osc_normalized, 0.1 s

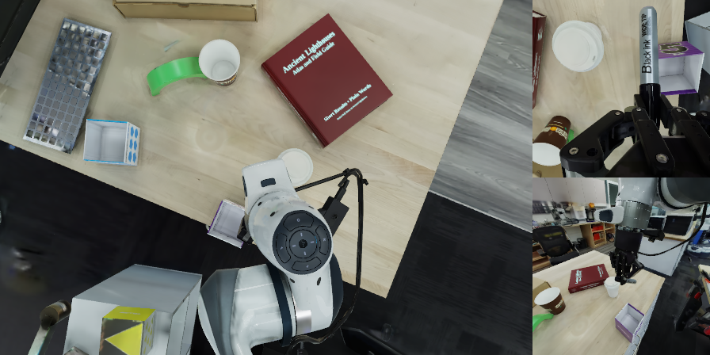R 533 333 200, 8 18 -98, -94 33 -2, 22. Camera 552 320 1026, 4 1 -100, 21 -98 0

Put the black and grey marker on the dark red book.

[0.042, -0.074, -0.032, -0.058, 0.019, 0.001, 0.99]
